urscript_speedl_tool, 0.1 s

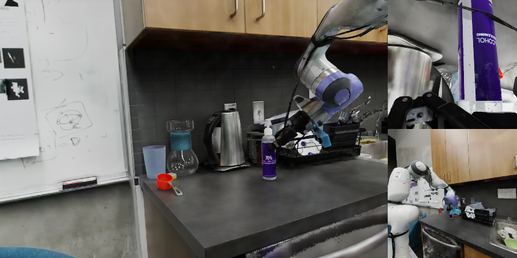R 250 179 896, -77 60 21, -26 0 -97, 88. Camera 291, -1 11 99, 100 6 0

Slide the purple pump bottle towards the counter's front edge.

speedl(in_tool([-0.002, -0.002, 0.005, 0.00, 0.00, 0.00]), a=5)
rq_move(1)
